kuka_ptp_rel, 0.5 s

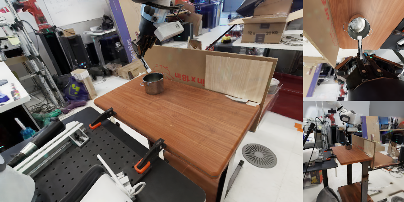R joints -24 26 34 -117 25 135 -109, 573 187 166, -8 52 -85, -99 -15 0, 16. Camera 162 -357 361, 52 66 -54, 72 -68 -13

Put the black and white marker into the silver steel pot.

PTP_REL {A1 0.46, A2 5.06, A3 -1.94, A4 0.52, A5 -0.95, A6 3.35, A7 -2.62}
GRIP(0.2)
